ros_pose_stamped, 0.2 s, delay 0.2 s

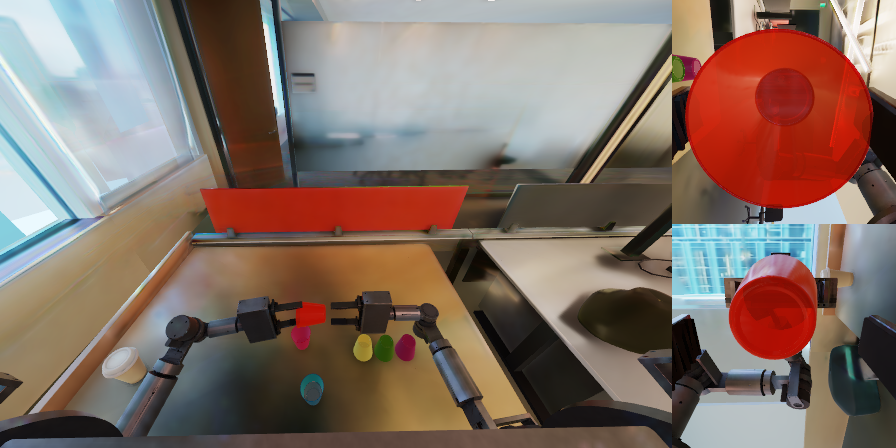R 448 -4 306, 0 100 0, 0 0 -100, 79. L 451 108 307, 18 -98 0, 0 0 100, 77. Base. Camera 55 0 933, 82 -1 -58, -2 -100 0
right_pose: {position: {x: 0.4476, y: -0.0040, z: 0.3059}, orientation: {x: -0.708, y: 0.001, z: 0.002, w: 0.706}}
right_gripper: {position: 0.0785}
left_pose: {position: {x: 0.4512, y: 0.1077, z: 0.3073}, orientation: {x: 0.703, y: 0.065, z: 0.065, w: 0.706}}
left_gripper: {position: 0.0767}
base: {forward: 0.0000, left: 0.0000, turn_left: 0.000}

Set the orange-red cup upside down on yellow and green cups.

right_pose: {position: {x: 0.4471, y: 0.0069, z: 0.3107}, orientation: {x: -0.714, y: 0.003, z: -0.001, w: 0.700}}
right_gripper: {position: 0.0784}
left_pose: {position: {x: 0.4512, y: 0.1076, z: 0.3079}, orientation: {x: 0.703, y: 0.065, z: 0.066, w: 0.705}}
left_gripper: {position: 0.0702}
base: {forward: 0.0000, left: 0.0000, turn_left: -0.001}
